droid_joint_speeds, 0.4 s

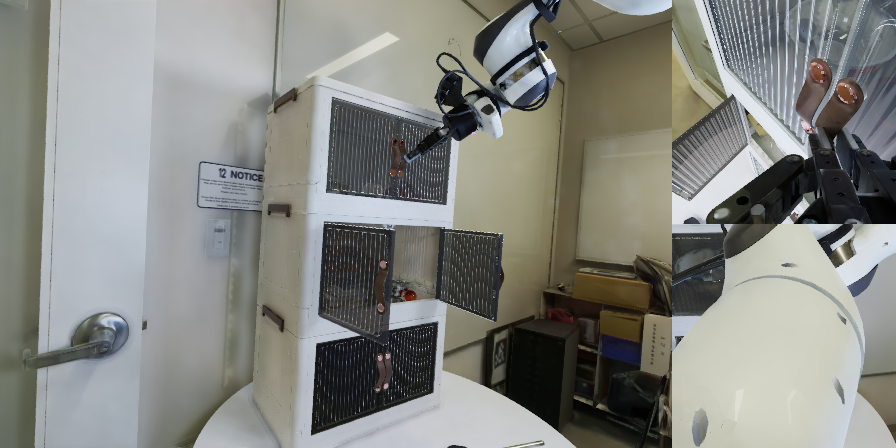R joints 20 7 -38 -99 59 120 93, 703 -40 685, 54 57 -62, 73 -68 1, 12. Camera 143 555 536, 82 -57 -3, -57 -82 6

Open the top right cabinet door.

[-0.09, -0.03, -0.05, 0.01, -0.03, -0.38, -0.24, 1.00]
